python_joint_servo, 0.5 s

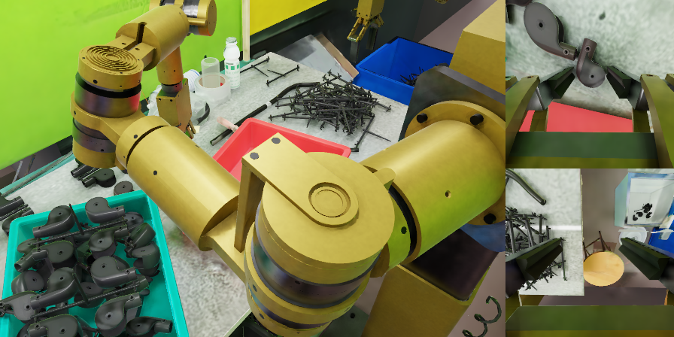R joints -35 37 74 -96 67 135 34, 424 -459 83, -2 1 -100, 2 -100 -1, 91. L joints -10 79 19 -60 -107 82 -91, 508 199 15, 0 0 -100, 51 -86 0, 57. Camera -78 635 670, 48 -56 -67, -76 -65 1
right.servo_j([-0.612, 0.652, 1.295, -1.672, 1.167, 2.358, 0.593])
right.gripper.move(0.091)
left.servo_j([-0.166, 1.372, 0.330, -1.039, -1.859, 1.424, -1.592])
left.gripper.move(0.057)

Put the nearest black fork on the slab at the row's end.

left.servo_j([-0.211, 1.377, 0.313, -1.021, -1.884, 1.472, -1.578])
